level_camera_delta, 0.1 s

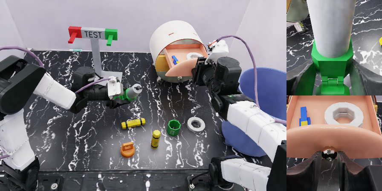R 233 486 610, -14 14 98, 99 -1 15, 22. L -28 611 578, 95 19 23, 12 47 -87, 46. Camera 708, 4 72 69, 100 -6 0

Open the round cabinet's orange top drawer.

R500500498501500501478 L500500500500500500489
